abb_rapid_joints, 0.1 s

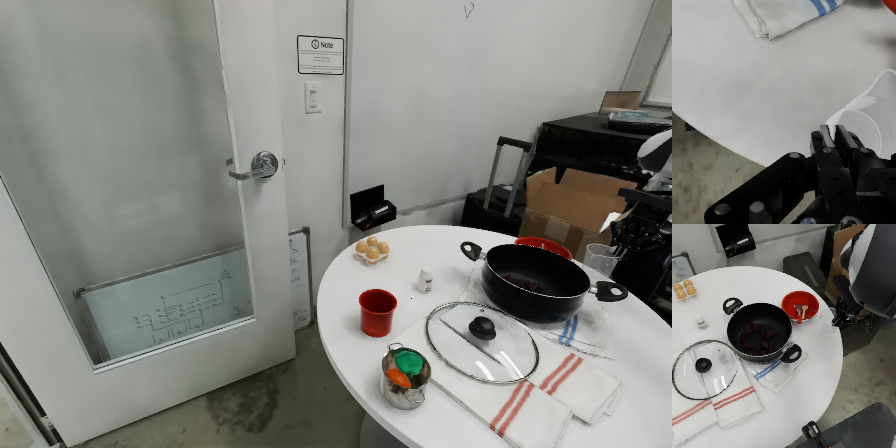R joints -48 64 4 -77 21 123 38, 500 -394 103, 5 45 -89, 99 -15 -2, 4. Camera 328 713 595, 72 -51 -46, -57 -82 2
MoveAbsJ [-47.6,63.9,3.8,-77.3,20.5,122.9,38.2], vmax, fine, tool0;
g_MoveTo 4.2;

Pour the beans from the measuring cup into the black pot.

MoveAbsJ [-47.8,66.7,4.7,-74.5,21.1,122.3,37.9], vmax, fine, tool0;
g_MoveTo 0.3;
